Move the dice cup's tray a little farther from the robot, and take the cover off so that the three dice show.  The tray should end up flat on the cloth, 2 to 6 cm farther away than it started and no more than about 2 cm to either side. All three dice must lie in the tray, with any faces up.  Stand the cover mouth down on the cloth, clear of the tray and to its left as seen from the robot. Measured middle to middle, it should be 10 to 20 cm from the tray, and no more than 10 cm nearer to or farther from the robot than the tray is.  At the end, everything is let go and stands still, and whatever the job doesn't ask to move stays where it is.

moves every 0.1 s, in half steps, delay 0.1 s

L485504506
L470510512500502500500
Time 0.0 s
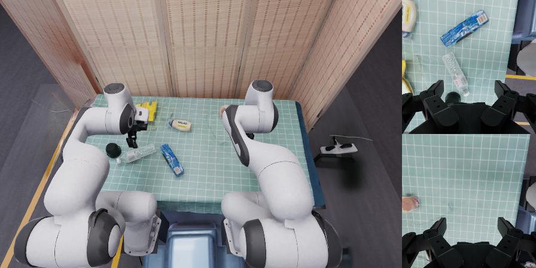C559 R553722387500600502500502400085e550640266 L426727384499600497500497400085e426639268

L434524530502506499500
L402538545500510500500
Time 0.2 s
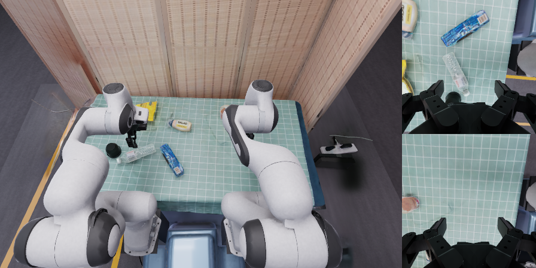C559 R553722387500600502500502400085e550640266 L424727385500600498500498400085e426639269

L368558553500512500500
L348572557498514501500
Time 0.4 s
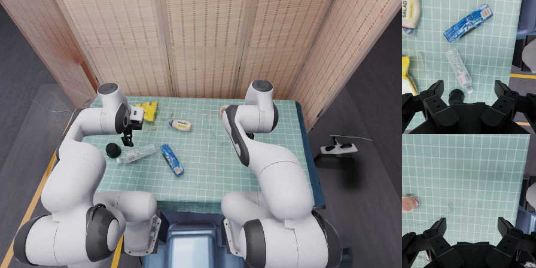C559 R553722387500600502500502400085e550640266 L419729387500600500498500400085e425638271

L342582558496514502500
L340590558496516502500
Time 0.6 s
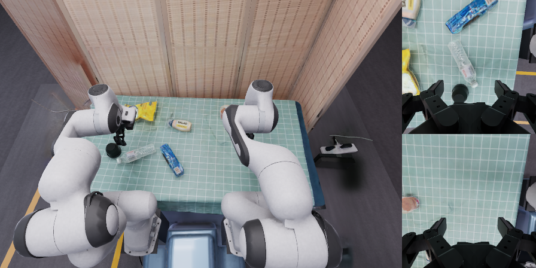C559 R553722387500600502500502400085e550640266 L405735392501600501495501400085e424635278

L346600558496516502500
L350608556495516504500
